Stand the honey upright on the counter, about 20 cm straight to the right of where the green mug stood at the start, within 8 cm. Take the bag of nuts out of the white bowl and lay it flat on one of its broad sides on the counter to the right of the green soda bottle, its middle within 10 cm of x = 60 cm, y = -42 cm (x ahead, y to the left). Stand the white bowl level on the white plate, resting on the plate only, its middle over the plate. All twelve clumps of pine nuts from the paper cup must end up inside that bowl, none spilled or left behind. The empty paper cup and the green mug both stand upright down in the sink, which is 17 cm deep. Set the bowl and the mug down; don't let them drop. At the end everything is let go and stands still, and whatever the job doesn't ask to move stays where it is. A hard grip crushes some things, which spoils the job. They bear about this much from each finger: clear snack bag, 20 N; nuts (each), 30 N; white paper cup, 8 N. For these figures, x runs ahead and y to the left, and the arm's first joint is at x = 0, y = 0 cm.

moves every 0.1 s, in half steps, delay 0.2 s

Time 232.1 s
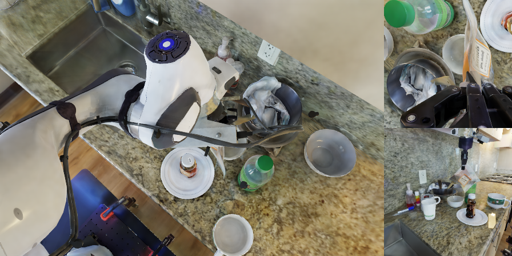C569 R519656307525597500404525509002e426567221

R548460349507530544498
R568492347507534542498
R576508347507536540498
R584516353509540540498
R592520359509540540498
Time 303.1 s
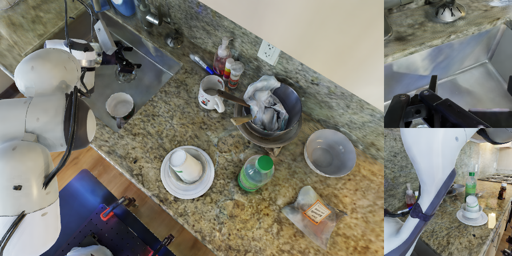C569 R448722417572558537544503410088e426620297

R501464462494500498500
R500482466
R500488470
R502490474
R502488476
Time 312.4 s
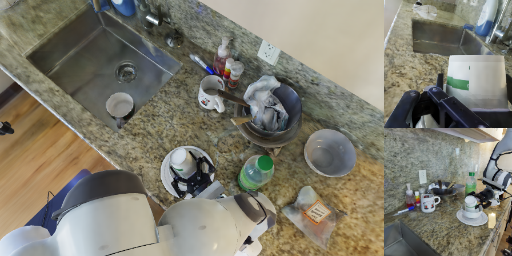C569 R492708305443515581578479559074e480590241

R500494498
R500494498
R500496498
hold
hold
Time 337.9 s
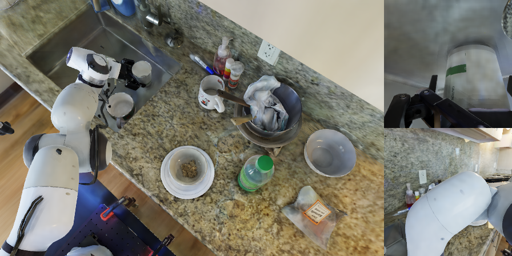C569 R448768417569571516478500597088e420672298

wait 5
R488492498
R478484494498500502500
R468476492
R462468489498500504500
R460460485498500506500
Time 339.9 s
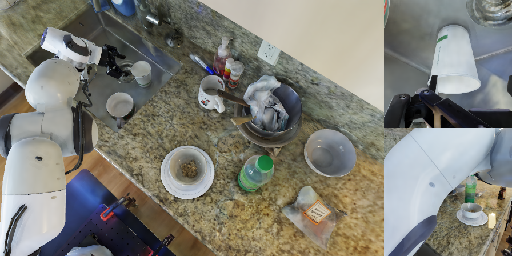C569 R432740418563576517475499597088e418642301

R503366458e504368466
R507406460
R513436462
R516468468
R516486472
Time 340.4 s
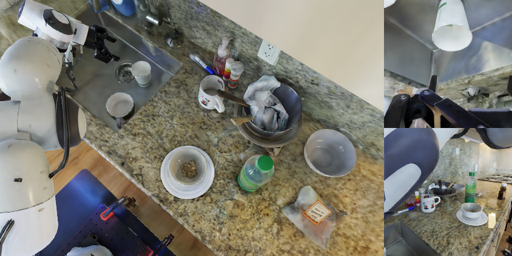C569 R430716417562577516476499597088e419624298

R516496476
R516496478
R516494480
R512492484
R506494488
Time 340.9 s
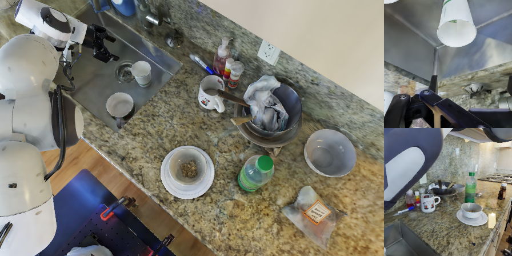C569 R431715415563576515477500597088e419620297

R498498494
R496502500
R496506502
R496506504
R498504504
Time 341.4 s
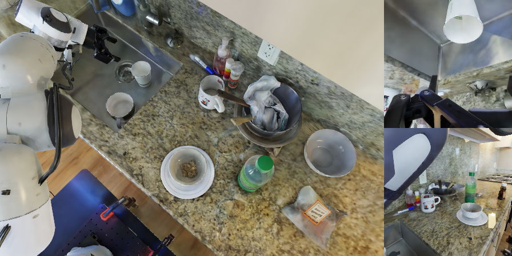C569 R432713413563576514476501597088e420618296

R498502506
R498500506
R500500504
R500502504
R500500504
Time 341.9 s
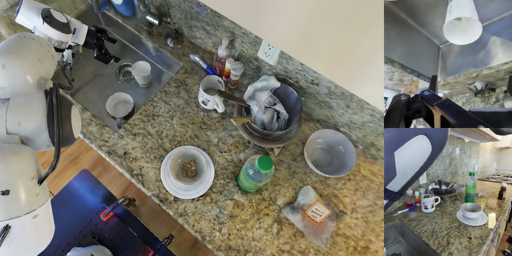C569 R432714413563576515477500597088e420618296

R500500504
R500500504
R500500504
R500500504
R500502504
R500502504
R500502504
R500504502
R500504502
R502504502
hold
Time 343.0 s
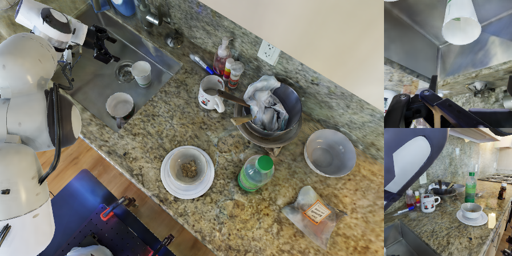C569 R432714413563576515477500597088e420618296

done
